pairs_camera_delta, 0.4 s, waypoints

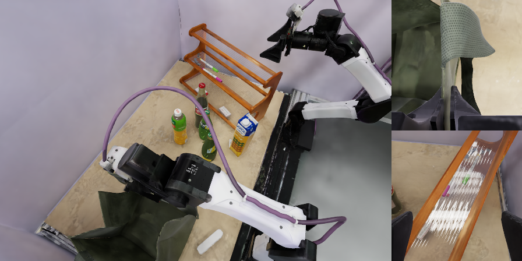R 275 -327 797, -88 -27 39, 43 -80 41, 90. L -127 152 567, -56 19 81, 35 -83 44, 4. Camera 874, 0 -56 -83

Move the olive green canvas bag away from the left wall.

R: rotation rx=+0.0 ry=-0.1 rz=+0.0 | L: position x=+31 y=-99 z=+64 rotation rx=-0.4 ry=+4.1 rz=+5.0 grip=-4
